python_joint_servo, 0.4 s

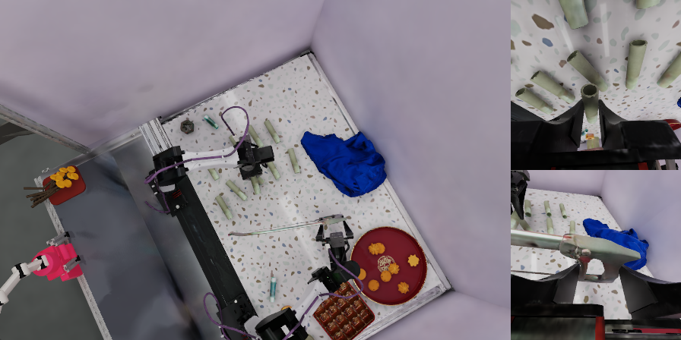R joints 2 107 61 33 -60 -26, 464 -145 173, 45 89 -11, 88 -41 25, 72. L joints -19 104 77 -60 0 -94, 317 157 76, 6 -2 -100, 96 -26 6, 25. Camera 219 -13 1434, 9 13 -99, 84 -54 0
right.servo_j([0.042, 1.863, 1.066, 0.576, -1.052, -0.450])
right.gripper.move(0.072)
left.servo_j([-0.331, 1.812, 1.345, -1.042, -0.004, -1.644])
left.gripper.move(0.025)

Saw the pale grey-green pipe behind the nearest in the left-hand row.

right.gripper.move(0.030)
left.servo_j([-0.482, 1.957, 1.587, -1.058, -0.024, -1.743])
left.gripper.move(0.000)
